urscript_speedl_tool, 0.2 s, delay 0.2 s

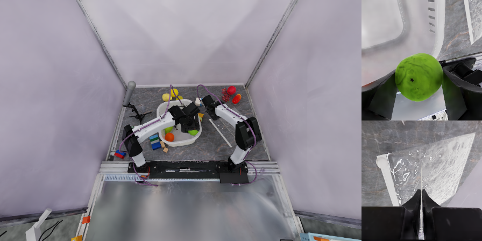R 250 853 506, 32 85 42, 76 -49 42, 2. L 54 765 362, 33 91 26, 94 -34 0, 63. Camera 957, -3 87 49, 100 3 0

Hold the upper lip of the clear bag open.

speedl(in_tool([0.000, 0.000, 0.000, 0.00, 0.00, 0.00]), a=5) # right
rq_move(255) # right
speedl(in_tool([-0.090, 0.110, 0.035, -0.13, 0.30, 0.43]), a=5) # left
rq_move(188) # left
